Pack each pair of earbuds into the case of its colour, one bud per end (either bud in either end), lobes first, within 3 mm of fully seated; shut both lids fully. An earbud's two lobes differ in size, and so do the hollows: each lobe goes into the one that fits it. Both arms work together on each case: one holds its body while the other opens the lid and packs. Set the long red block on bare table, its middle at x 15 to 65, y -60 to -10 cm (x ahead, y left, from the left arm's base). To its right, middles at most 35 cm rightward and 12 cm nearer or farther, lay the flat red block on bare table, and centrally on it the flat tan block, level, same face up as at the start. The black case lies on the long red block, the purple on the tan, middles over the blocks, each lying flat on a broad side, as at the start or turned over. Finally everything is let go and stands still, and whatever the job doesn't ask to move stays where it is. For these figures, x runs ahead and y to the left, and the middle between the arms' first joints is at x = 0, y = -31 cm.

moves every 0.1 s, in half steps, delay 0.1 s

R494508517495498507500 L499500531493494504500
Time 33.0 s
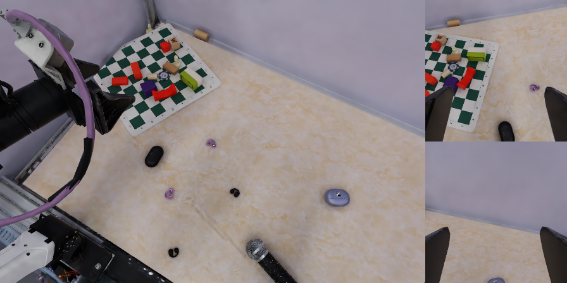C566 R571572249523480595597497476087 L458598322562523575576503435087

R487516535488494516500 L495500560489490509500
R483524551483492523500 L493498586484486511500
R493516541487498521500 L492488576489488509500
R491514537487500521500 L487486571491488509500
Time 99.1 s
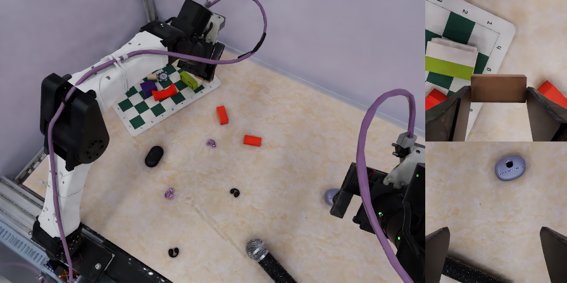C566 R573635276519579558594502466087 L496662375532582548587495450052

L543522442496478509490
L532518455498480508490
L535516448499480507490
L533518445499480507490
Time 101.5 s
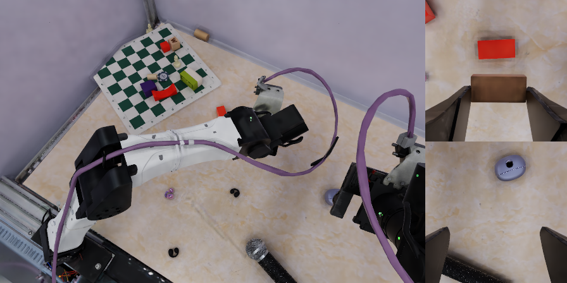C566 R573635276519579558594502466087 L529665325515578560597499477052

L499538507509492504490
L499540503510494506490
L500538504509494504490
L498538505508494507490
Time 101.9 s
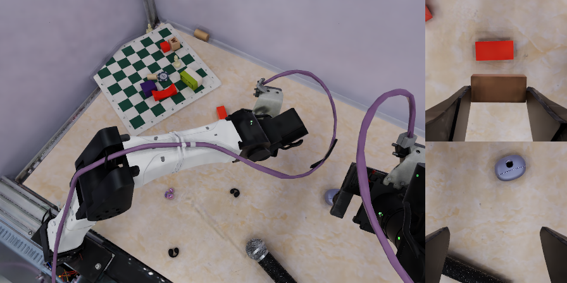C566 R573635276519579558594502466087 L530667324516577562598498478052

L497536506508494507490
L496530509508494507490
L494530510507494508490
L493532508507494508490
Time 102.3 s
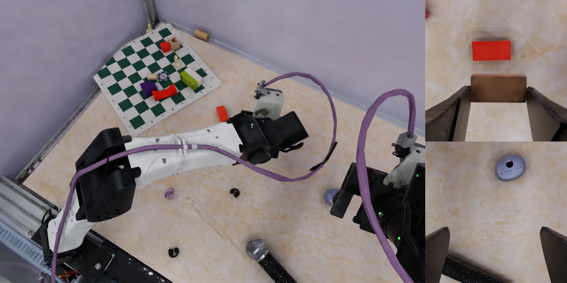C566 R573635276519579558594502466087 L531667324516577562598497479052

L491532509506494510490
L492532507505496509490
L493534504502498508490
L497530502499500507490
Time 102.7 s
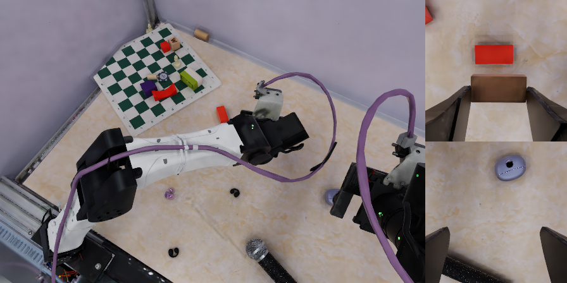C566 R573635276519579558594502466087 L530668325514575565598498481052

L496520500
L498508501
hold
L500494500
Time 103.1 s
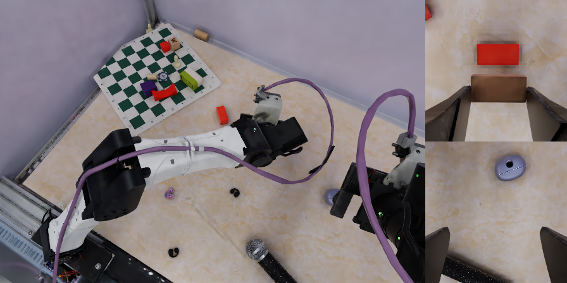C566 R573635276519579558594502466087 L530672325512576565598501481052

L500494500
L500494500
L500494500
L500494500
L500494500
L500494500
L500496500
L500496500
L500496500
L500496500
L500496500
L502496499
L502496499
L502502520
L503506537
L503506537
L508514543
L513520543
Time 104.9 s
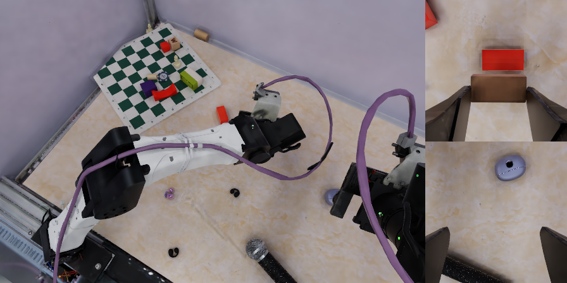C566 R573635276519579558594502466087 L528672328511575565598503481052

L519522533
L519530522
L518530513
L519526510
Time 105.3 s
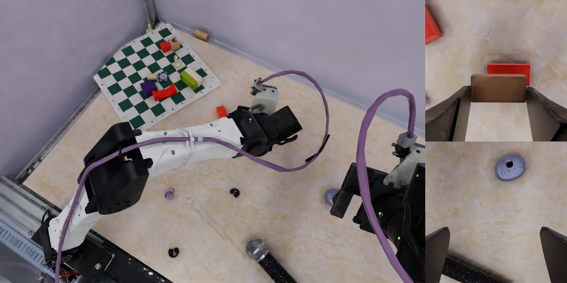C566 R573635276519579558594502466087 L528673332511575565598503481052

L516530507
L513536507
L510538506
L506544503
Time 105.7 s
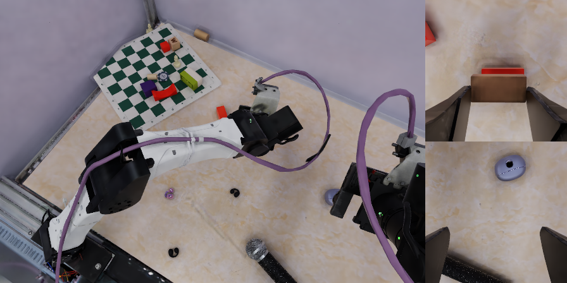C566 R573635276519579558594502466087 L530673332513574566598501481052

L504548503
L501548502
L500546500
L497544499496500505490
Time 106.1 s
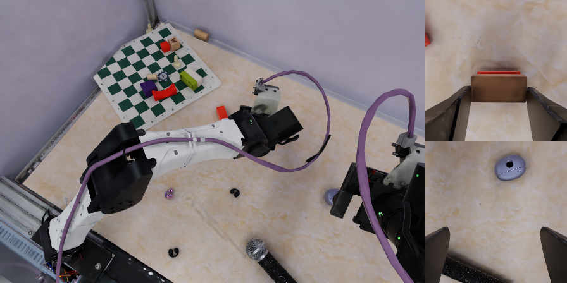C566 R573635276519579558594502466087 L531674333514574566598499481052

L497540499496500505490
L497538499496500505490
L497538499496500505490
L497536499
